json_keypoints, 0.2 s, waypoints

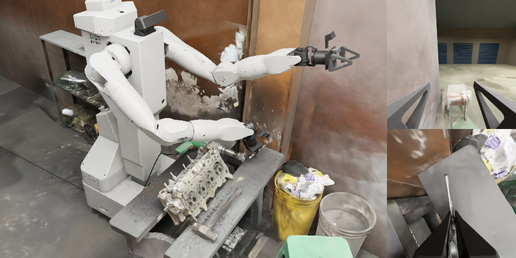R 613 250 45, 14 38 -91, 87 -48 -7, 10. L 995 178 716, 98 -5 21, -5 -100 0, 89. Camera 1230 -1278 1305, -46 68 -56, 83 56 0
{"right": {"points": [596.6, 204.0, 154.4, 600.3, 257.2, 45.9, 626.4, 243.0, 43.8]}, "left": {"points": [877.7, 184.4, 691.0, 992.0, 123.9, 716.1, 997.7, 232.9, 716.1]}}

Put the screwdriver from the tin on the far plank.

{"right": {"points": [597.1, 218.5, 149.8, 618.1, 262.3, 39.6, 634.6, 251.0, 40.1]}, "left": {"points": [877.6, 184.5, 691.0, 992.0, 123.9, 715.9, 997.7, 232.9, 716.0]}}
